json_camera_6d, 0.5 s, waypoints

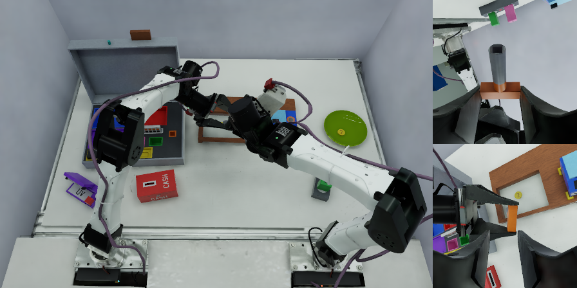R 62 -70 879, -6 -49 87, 84 44 31, 34. L 45 -70 952, 80 48 35, 45 -88 16, 46. Camera 976, 0 -49 -87
{"right": {"position": [0.062, -0.070, 0.879], "rotation": [0.534, -0.754, -0.383, 0.843, 0.441, 0.308], "gripper": 0.034}, "left": {"position": [0.045, -0.070, 0.952], "rotation": [-0.383, -0.030, 0.923, 0.454, -0.877, 0.160], "gripper": 0.046}}

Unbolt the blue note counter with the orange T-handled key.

{"right": {"position": [0.062, -0.070, 0.879], "rotation": [0.535, -0.752, -0.384, 0.843, 0.442, 0.308], "gripper": 0.034}, "left": {"position": [0.046, -0.085, 0.918], "rotation": [-0.330, -0.046, 0.943, 0.441, -0.891, 0.111], "gripper": 0.033}}
